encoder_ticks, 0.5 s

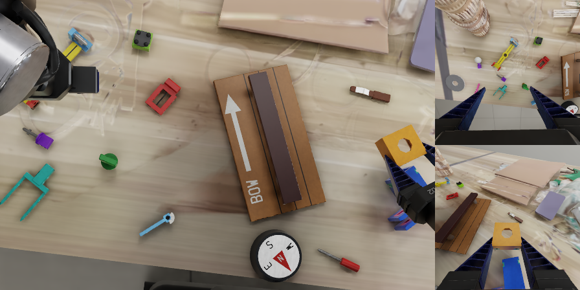R joints -12 -70 70 -131 41 40 -4, 281 -147 86, 72 42 -56, 51 -86 1, 54. L joints 0 71 8 -123 68 93 55, 291 389 180, 17 2 -98, 11 -99 0, 103. Camera 126 220 847, 17 -10 -98, 9 -99 12
1915,1255,2844,558,2510,2508,2006,54,2043,2853,2144,653,2824,3102,2679,103

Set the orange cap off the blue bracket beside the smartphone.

1985,1292,2809,611,2652,2480,2087,13,2043,2853,2144,653,2824,3102,2679,103
